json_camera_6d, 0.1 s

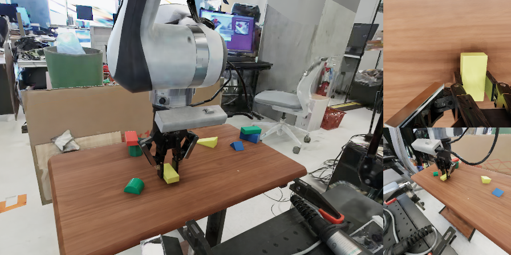R -56 101 563, -7 92 39, -87 13 -47, 29. Camera 339, 8 -91 -40
{"arm": {"position": [-0.056, 0.101, 0.563], "rotation": [0.486, 0.370, -0.792, -0.871, 0.133, -0.472], "gripper": 0.029}}

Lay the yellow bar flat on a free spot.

{"arm": {"position": [-0.058, 0.103, 0.565], "rotation": [0.488, 0.381, -0.785, -0.869, 0.128, -0.478], "gripper": 0.000}}
